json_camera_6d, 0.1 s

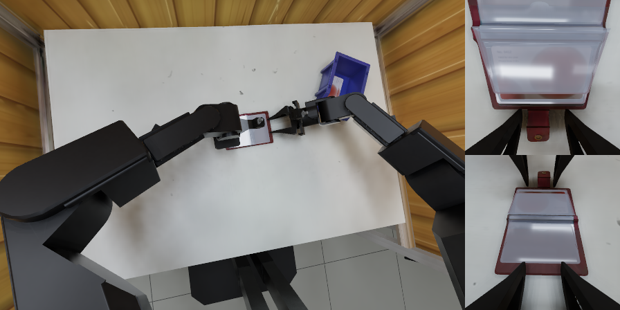R 129 -96 629, -88 18 43, -18 -98 2, 39. L -28 -64 600, -10 7 99, 18 98 -5, 48. Camera 612, 14 -6 -99
{"right": {"position": [0.129, -0.096, 0.629], "rotation": [-0.429, 0.058, -0.901, -0.184, -0.983, 0.024], "gripper": 0.039}, "left": {"position": [-0.028, -0.064, 0.600], "rotation": [0.979, -0.174, 0.106, 0.180, 0.982, -0.050], "gripper": 0.048}}

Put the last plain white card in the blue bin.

{"right": {"position": [0.130, -0.092, 0.637], "rotation": [-0.445, 0.048, -0.894, -0.182, -0.983, 0.037], "gripper": 0.039}, "left": {"position": [-0.026, -0.065, 0.601], "rotation": [0.980, -0.170, 0.107, 0.175, 0.984, -0.044], "gripper": 0.047}}
